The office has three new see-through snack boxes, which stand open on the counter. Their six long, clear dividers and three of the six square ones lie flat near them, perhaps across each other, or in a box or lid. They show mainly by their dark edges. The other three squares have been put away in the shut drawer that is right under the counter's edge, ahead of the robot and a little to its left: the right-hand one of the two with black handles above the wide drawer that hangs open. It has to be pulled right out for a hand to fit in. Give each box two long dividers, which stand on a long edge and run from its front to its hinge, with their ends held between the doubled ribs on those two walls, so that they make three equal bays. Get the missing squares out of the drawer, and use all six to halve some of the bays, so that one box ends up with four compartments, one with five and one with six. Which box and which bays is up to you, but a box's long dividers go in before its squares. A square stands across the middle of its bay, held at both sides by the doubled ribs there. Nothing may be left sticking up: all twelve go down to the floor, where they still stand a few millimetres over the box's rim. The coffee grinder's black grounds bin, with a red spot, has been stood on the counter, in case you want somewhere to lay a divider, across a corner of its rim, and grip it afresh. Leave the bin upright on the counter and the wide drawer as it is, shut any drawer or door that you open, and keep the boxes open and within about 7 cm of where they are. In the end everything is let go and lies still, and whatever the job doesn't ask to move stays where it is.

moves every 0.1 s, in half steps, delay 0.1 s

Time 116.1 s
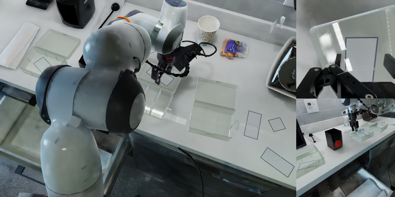C563 R516740391494598482437482425068e473618308

R501510507506502500500
R500510506
R500508503
R500506500503500500460
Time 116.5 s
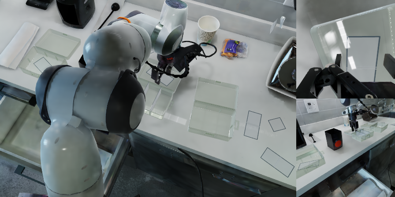C563 R516741392493598484436483425068e473618308

R500502500502500499460
R500500500500500500460
R499504496500500500460
R499506496498500501460
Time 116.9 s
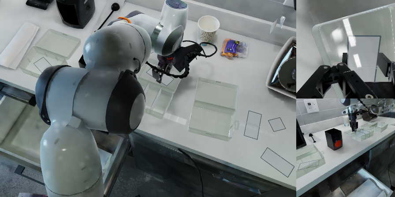C563 R516740392493599485436485425050e473618308

R499506496498500501460
R499506496498500501460
R499506496
R499506496
R499506496
R499506496
R499506496
R499506496
R499506496
R499506496
R499506496
R499506496
R499506496
R499506496
R499506496
R499506496
R499506496
R499506496
R499506496
R500484497
R501462502
R504440505
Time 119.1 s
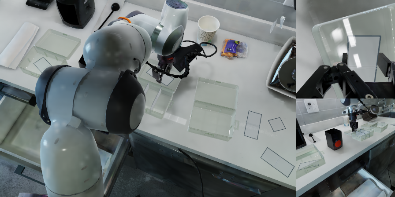C563 R516740392493599485436484425050e473618308

R505418509
R505390512
R505370512
R468358506499506496490
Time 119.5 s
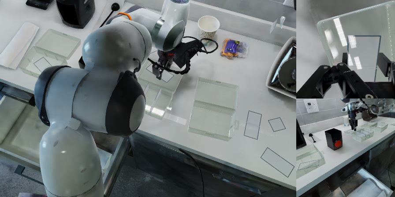C563 R515732394492599486437484424050e473616306

R433354500500512494490
R391358491501518492490
R364364484503520492490
R342386474505522490490
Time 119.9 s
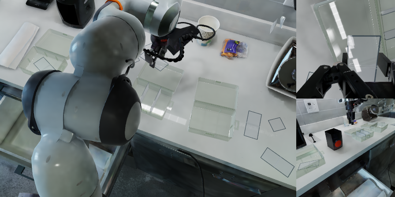C563 R503715398492599490432487427050e470610298

R335408466505524490490
R331436462505526490490
R334458465506528489490
R336474471508530488490
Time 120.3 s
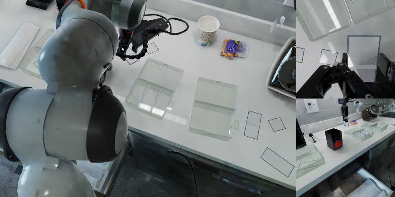C563 R476705396493599492425490435050e464604288

R339480474509530486490
R347480477509528486490
R355478481511528488490
R390488484511522488490
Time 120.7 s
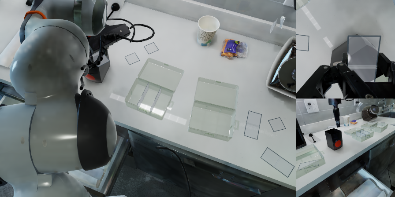C563 R449706393496600496417495444050e460601283

R423500488509520489490
R467512492506514492490
R496522495505510493490
R511516501503508495490
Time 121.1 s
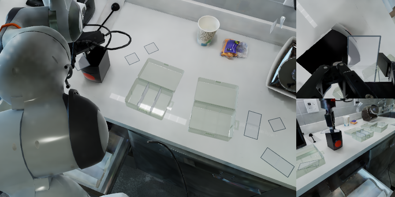C563 R437709391498600498414498448050e458601281

R514512504503506495490
R514506507503506495490
R512502508503506495490
R511500509503506495490
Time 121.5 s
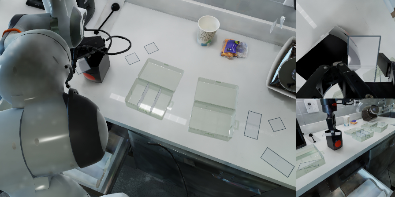C563 R438713391498600499414498449050e458601282

R511498509503506495490
R511496509503506495490
R512496508503506495490
R511494506500504494490
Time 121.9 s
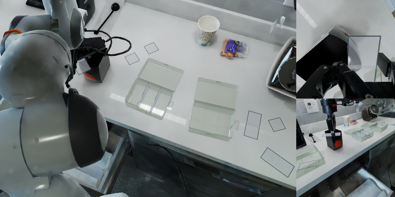C563 R438713391498600499414498449050e458601282

R511494506500504494490
R511494506500504494490
R511494506500504494490
R511494506500504494490
R508494506
R505494506
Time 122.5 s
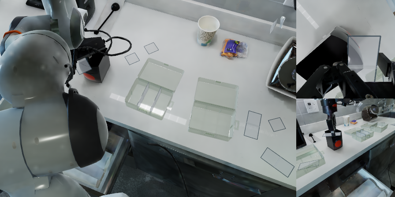C563 R439713391500600500413500450050e458601282

R502494506
R501494504
R501494504
R500496503
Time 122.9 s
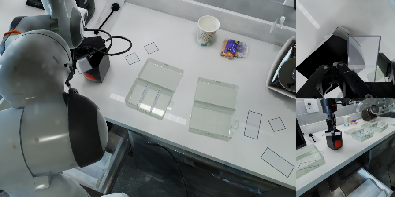C563 R439712392501600500413501451050e458601282

hold
hold
R499500496
R499500496
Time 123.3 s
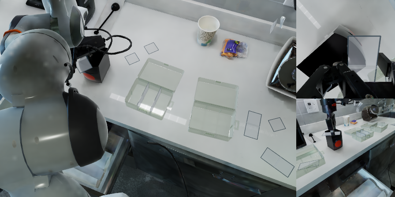C563 R439712392501600500413501451050e458601282

hold
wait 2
R499502498
hold
R499504498501500502514
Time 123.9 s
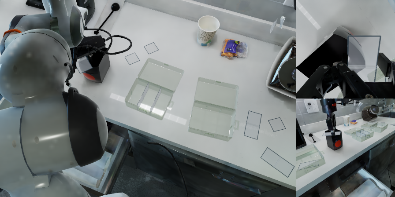C563 R439712392501600499413501451050e457601282

R499504498501500502514
R499504498501500502514
R499504498501500502507
hold
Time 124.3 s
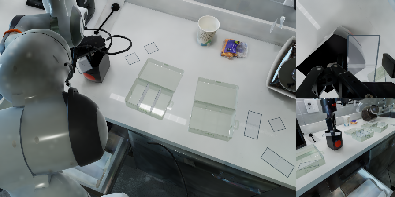C563 R439712392501600499413501451064e457601282

hold
hold
hold
hold
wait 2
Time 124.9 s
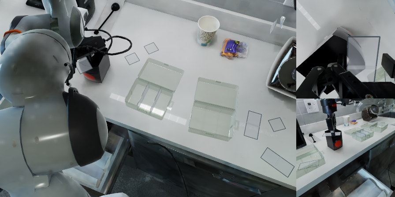C563 R439713392501600499413501451063e457601282

R494476500506500492467
R490452498511500482467
R479452494524500460471
R467456492535500443480
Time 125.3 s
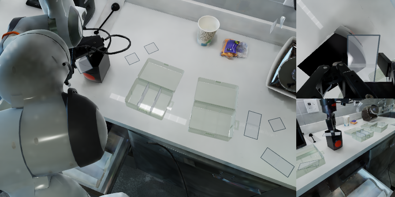C563 R439710393508600504413509451042e457601281

R456472486543500431489
R452482481546500425500
R459488483549500425500
R468488485548502424500
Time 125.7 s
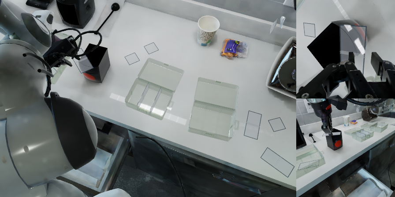C563 R432708391543587525425550456030e453600278

R482490495549504422500
R488496505549504422500
R496506514551504421500
R500512518552504420500
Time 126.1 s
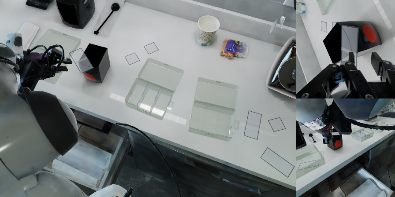C563 R430709388571557541452582470030e443603281

R498512525551504421500
R494512529552502423500
R488506529545502436500
R485500529539500450500
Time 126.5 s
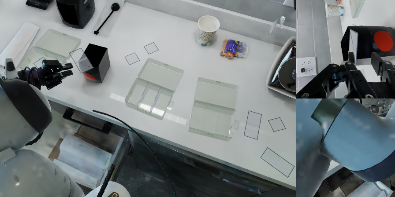C563 R432713387585517549486598489030e430613290

R485488529528500468500
R487476527521500482500
R489470523515502490500
R489466521512502495500
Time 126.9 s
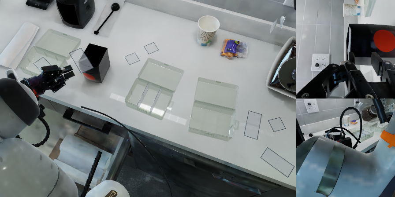C563 R431715389587503550498600496030e422620295

R490468516512500495500
R491472514509500495500
R492480512507500496500
R494488508506500498500
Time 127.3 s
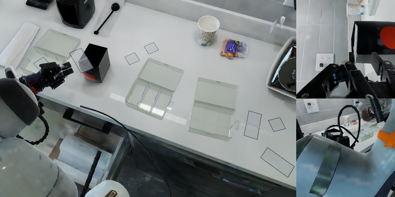C563 R430712390587501550499600500030e422621295

R497496505
hold
hold
R511502504
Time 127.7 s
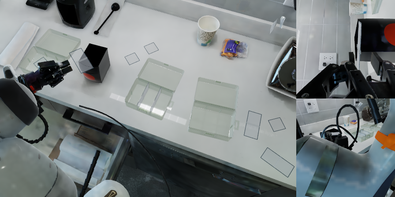C563 R430711391587499550500600501030e422621295

R522500510
R529500515
R533502516
R530506513
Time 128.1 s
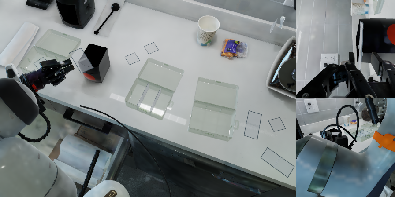C563 R433710393587497549502600503030e422622296

R526510512
R519512507495498504500
R512514505495496504500
R510514502494496505500
